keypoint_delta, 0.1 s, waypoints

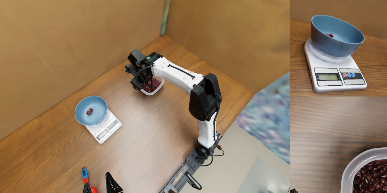R -29 637 415, -24 95 20, 61 -1 79, 50. L -166 584 -46, -37 9 92, 86 -35 38, 89. Camera 766, 1 88 47, 100 -1 0

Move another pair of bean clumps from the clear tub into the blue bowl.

R557496528515503490508505484 L500500500
